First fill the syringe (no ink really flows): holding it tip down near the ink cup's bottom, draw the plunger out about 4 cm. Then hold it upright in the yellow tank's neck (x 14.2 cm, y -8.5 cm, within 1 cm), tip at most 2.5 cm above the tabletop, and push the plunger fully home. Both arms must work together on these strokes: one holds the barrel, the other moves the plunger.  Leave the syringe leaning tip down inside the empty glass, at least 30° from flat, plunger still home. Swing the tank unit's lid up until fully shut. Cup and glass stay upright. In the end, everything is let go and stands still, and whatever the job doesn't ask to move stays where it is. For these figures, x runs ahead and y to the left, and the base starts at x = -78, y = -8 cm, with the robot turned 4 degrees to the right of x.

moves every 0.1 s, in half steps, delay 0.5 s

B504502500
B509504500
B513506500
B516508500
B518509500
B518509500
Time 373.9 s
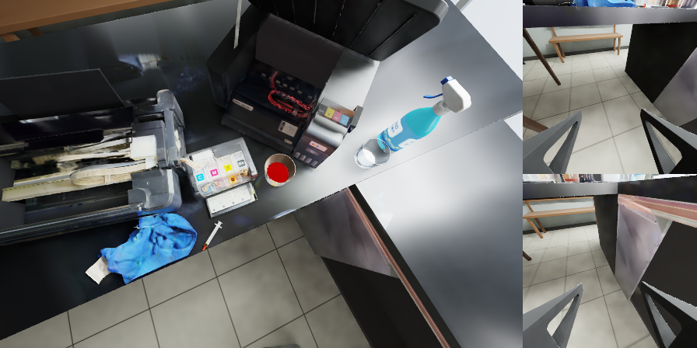C572 R572663172493537593600501507089e577652014 L450663163493535593600499508089e470652005 E500533

B518509500
B518509500
B518509500
B518509500
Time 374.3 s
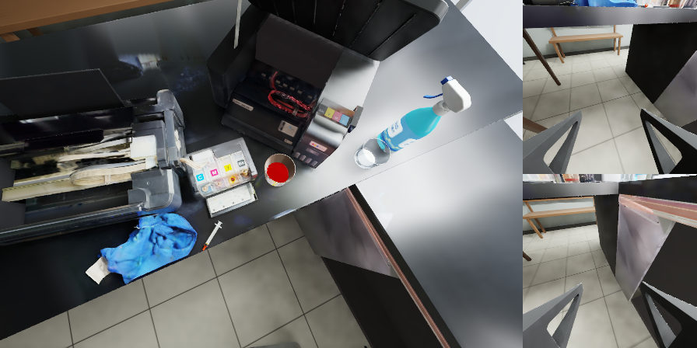C572 R570663176493537593600501507089e576652017 L449663166493535593600499508089e469652008 E500533

B518510500
B518510500
B518510500
B518509500
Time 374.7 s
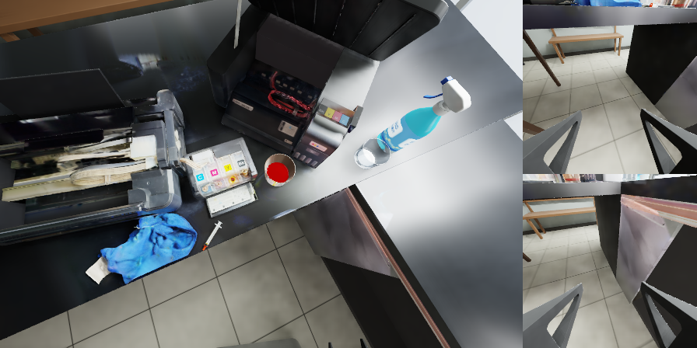C572 R568663180493537593600501507089e574652021 L446663171493535593600499508089e466652012 E500533

B518509500
B518509500
B518509500
B518509500
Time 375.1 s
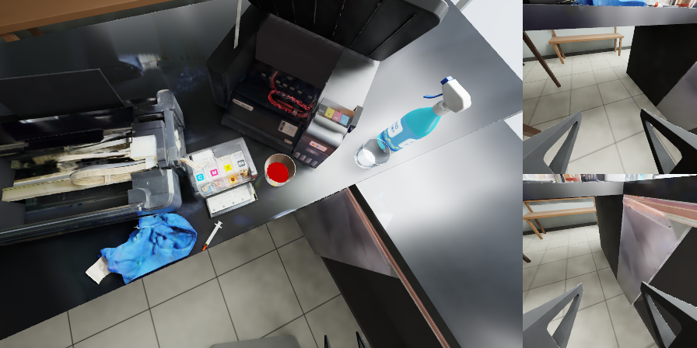C572 R565663184493537593600501507089e571652025 L443663175493535593600499508089e464652017 E500533

B518509500
B518509500
B518509500
B518509500
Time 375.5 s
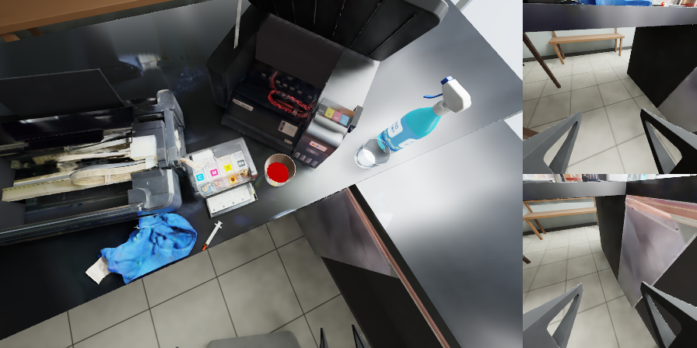C572 R562663189493537593600501507089e568652030 L441663180493535593600499508089e461652022 E500533

B518509500
B518509500
B518509500
B518509500
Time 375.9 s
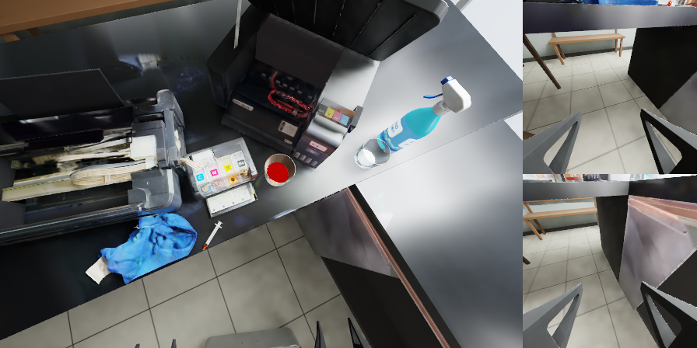C572 R560663194493537593600501507089e566652035 L438663184493535593600499508089e458652026 E500533

B518509500
B518509500
B518509500
B518509500
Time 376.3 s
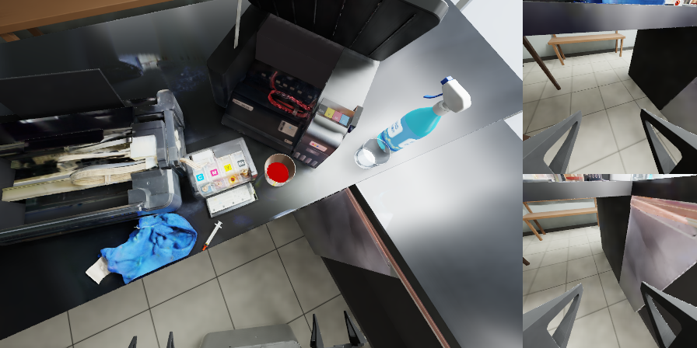C572 R558663197493537593600501507089e564652038 L436663188493535593600499508089e456652030 E500533

B518509500
B518509500
B518510500
B518510500
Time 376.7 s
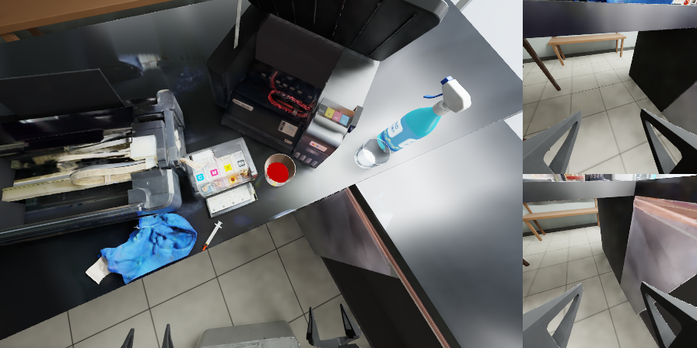C572 R555663202493537593600501507089e561652043 L433663193493535593600499508089e453652035 E500533

B518510500
B518509500
B518509500
B518509500
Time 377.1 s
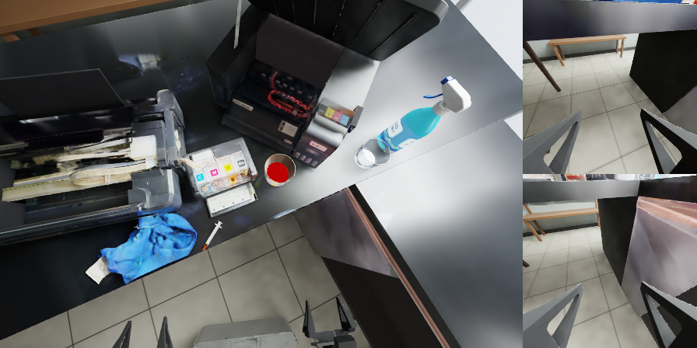C572 R552663207493537593600501507089e558652048 L431663197493535593600499508089e451652039 E500533

B518509500
B518509500
B518509500
B518509500
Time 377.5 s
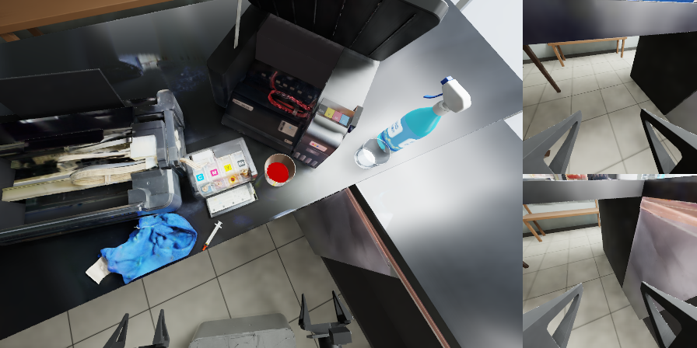C572 R550663210493537593600501507089e556652051 L429663201493535593600499508089e449652043 E500533

B514507500
B509505500
B505503500
hold
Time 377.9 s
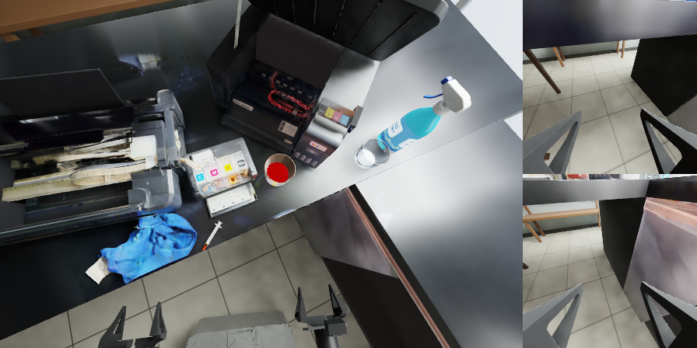C572 R548663215493537593600501507089e554652056 L426663205493535593600499508089e446652047 E500533

hold
hold
hold
R500492500500498502500 L500486500500504500500
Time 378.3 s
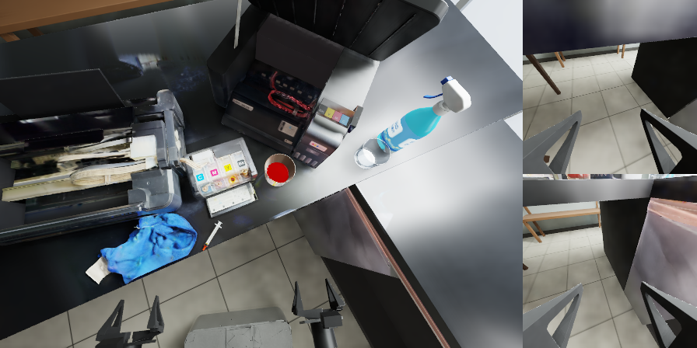C572 R546663218493537593600501507089e552652059 L424663208493535593600499508089e445652050 E500533

R500484500500496502500 L500470500502508500500
R500462500500490506495 L502432500504516500491
R500442500499486508495 L498406500504522500491
R502420502499484508492 L498384502506526502488
R500410504499480510495 L500378504508528503493
R500406504499478510492e559510539 L504380506508530503489
